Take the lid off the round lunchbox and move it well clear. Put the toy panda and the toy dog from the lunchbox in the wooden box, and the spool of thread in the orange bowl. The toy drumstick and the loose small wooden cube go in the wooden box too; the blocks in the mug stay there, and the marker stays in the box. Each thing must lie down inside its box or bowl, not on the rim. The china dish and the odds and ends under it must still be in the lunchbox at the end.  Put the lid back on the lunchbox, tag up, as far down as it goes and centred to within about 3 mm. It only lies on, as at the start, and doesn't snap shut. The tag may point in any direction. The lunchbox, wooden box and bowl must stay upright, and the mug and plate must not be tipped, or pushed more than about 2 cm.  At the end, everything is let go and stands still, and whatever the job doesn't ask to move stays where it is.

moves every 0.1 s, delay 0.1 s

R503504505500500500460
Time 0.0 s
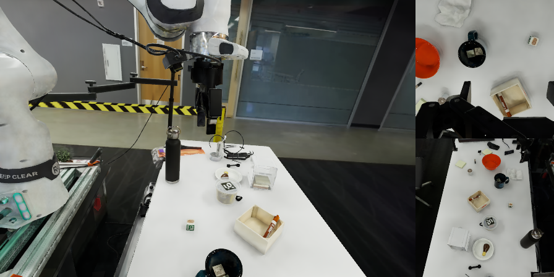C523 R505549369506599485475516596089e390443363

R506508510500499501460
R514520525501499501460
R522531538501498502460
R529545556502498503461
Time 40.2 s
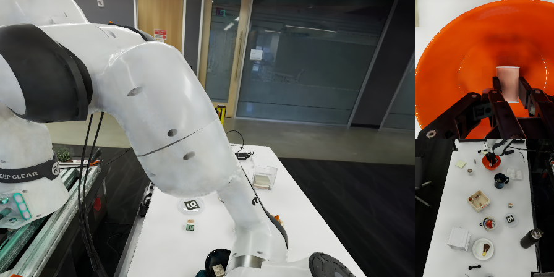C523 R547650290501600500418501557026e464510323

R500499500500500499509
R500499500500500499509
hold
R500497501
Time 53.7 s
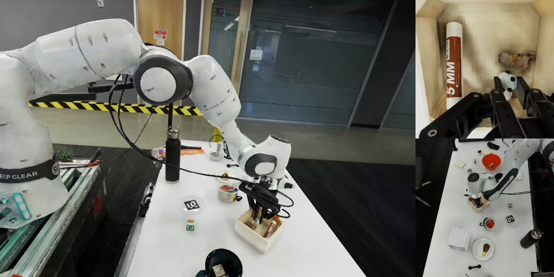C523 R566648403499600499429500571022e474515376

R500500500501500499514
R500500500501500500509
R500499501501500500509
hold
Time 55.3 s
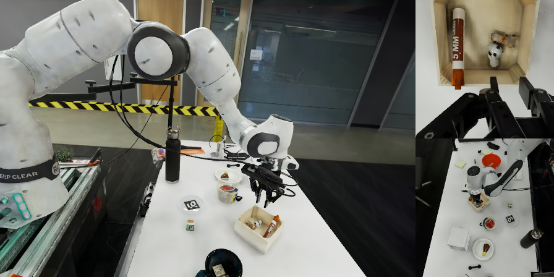C523 R567630409503600501427502568031e471501377

R465480583500486496500
R466488588500484495500
R469494587501483494500
R472496585502483494500
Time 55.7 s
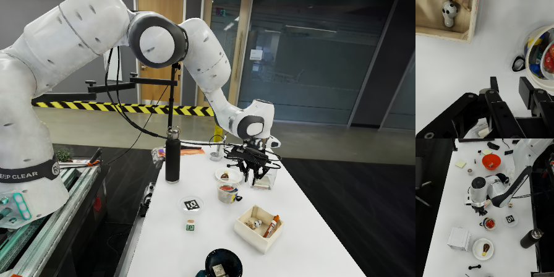C523 R558624435506600502417504556031e467496385

R475497584503483494500
R478499585504484494500
R483504588504485493500
R486510590505485493500
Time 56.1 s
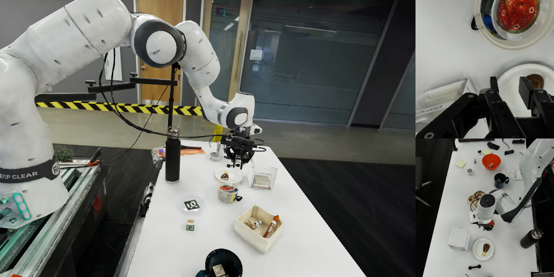C523 R549622461510599505409507541031e464498396

R491519584504487494500
R495527578504489495500
R500533558504492496500
R503537541503495497500
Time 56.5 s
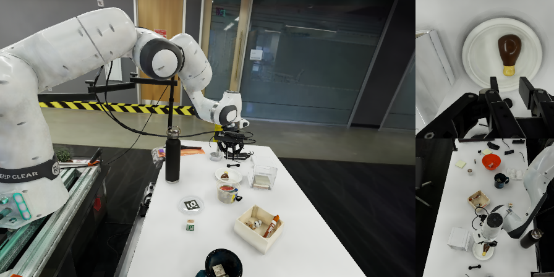C523 R543626486513599510405510529031e462507406

R506534523502497498500
R507528513501498498500
R507519509
R506512508500497498500
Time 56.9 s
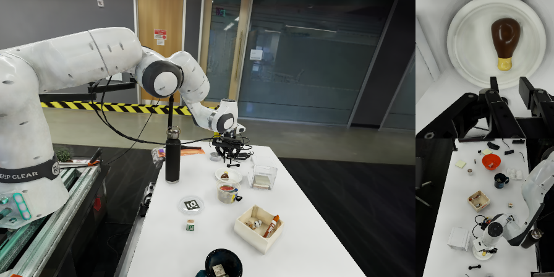C523 R543636492514598512405510528031e461518410

R501505505500497498500
R497502502500497499500
R496500501
R497499501
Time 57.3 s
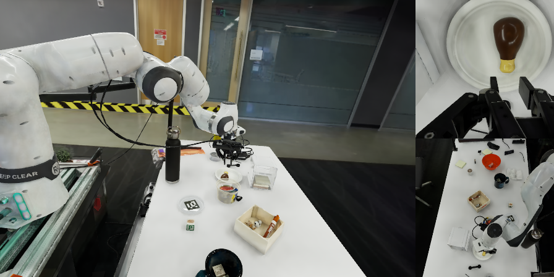C523 R544638492515598512405511528031e461521410

R497499501
R497499501
R497499501
R497499501
R497499501
R497499502
R498499501
R499498500
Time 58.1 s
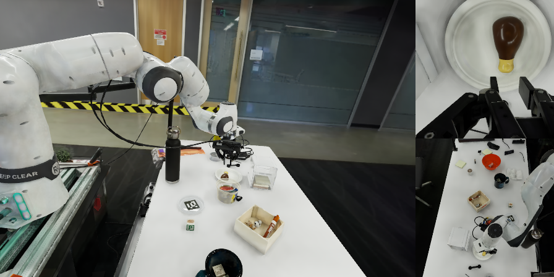C523 R543639493515598512404511526031e461521410

R500497499
R500497498
R500498498
hold
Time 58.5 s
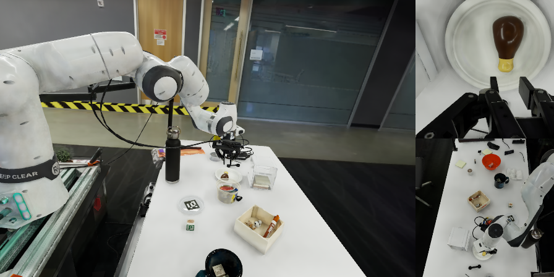C523 R543638493515598512404512526031e461521410

hold
hold
hold
hold
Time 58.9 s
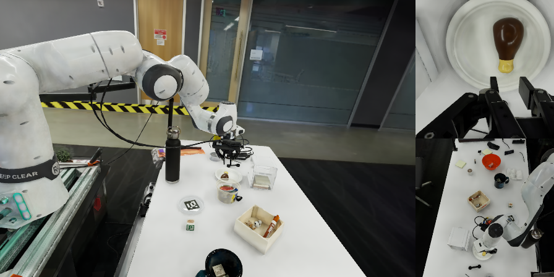C523 R543638492515598512404512525031e461520410

hold
hold
R501504501501500499508
R501507501501500499508
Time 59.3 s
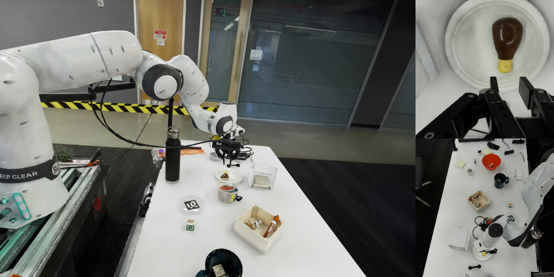C523 R543638493515598512404511526032e461520410

R502516501501500499506
R502524501
R503532502
R504537503
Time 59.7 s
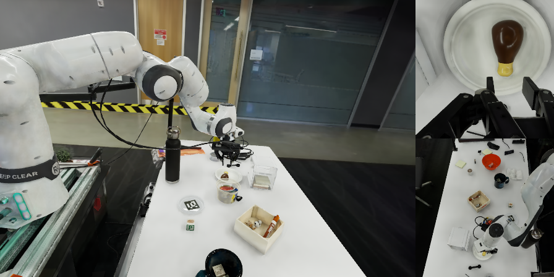C523 R542641492515598512404512526039e461522410

R506535505
R508532506
R509525507
R509520507
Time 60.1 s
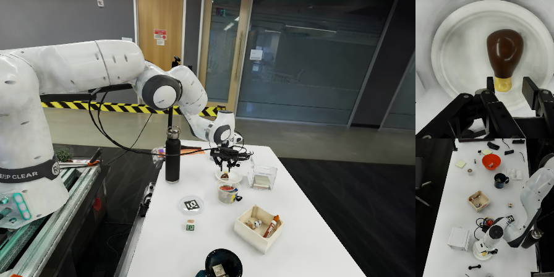C523 R541649491515598512404511526039e460528411

R509515506
R508513505
R506510503
R504508502
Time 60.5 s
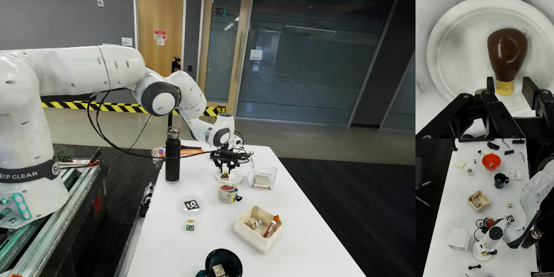C523 R542652492515598513404512526039e460532411

R504507502
R504506502
R504506502
R504507502
R505507502
R505506502
R504505502
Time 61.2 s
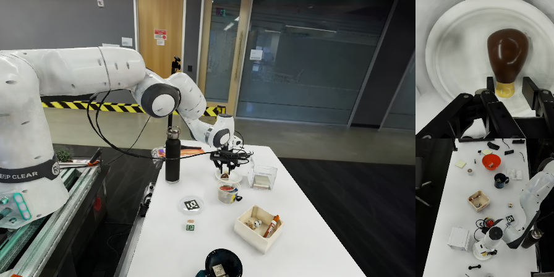C523 R542653492516598513404512526039e460534411

R503503501
R501503500
R499503499
R498503498
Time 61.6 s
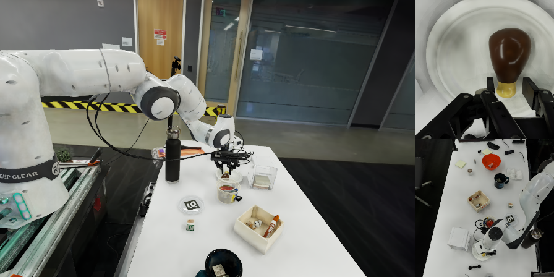C523 R544654493517598514404513526039e459535411

R498503498500500500461
R498503498500500500461
R498503498500500500464
R498504496500500500474
